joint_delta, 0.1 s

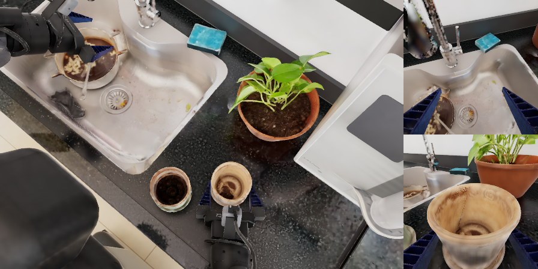R joints 14 -63 23 -126 -57 -5 -106, 364 -169 43, 78 59 -19, 60 -80 -1, 102. L joints -14 47 29 -131 60 88 84, 440 319 183, 78 -22 -59, -27 -96 1, 103. Camera 174 -227 971, 26 21 -94, 62 -78 0

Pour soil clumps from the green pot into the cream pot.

R509489498495498491502501 L488510483491508516494459
